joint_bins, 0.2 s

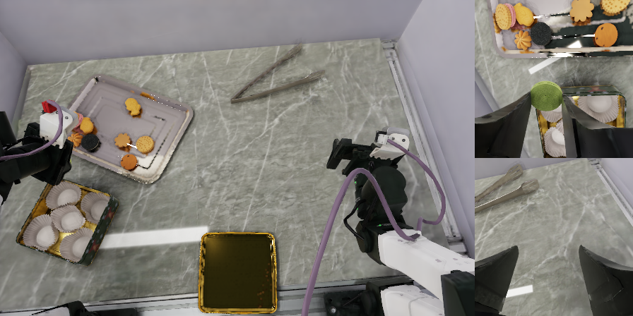R joints 3 77 12 54 13 7, 344 -317 118, 97 -16 -18, -18 -98 -8, 83. L joints 12 85 59 -30 14 42, 356 364 131, 59 -12 -80, -49 -84 -23, 42. Camera 47 -30 790, 39 -1 -92, -7 -100 -2

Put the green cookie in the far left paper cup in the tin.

128 128 128 128 128 128 255 135 111 93 155 117 107 0
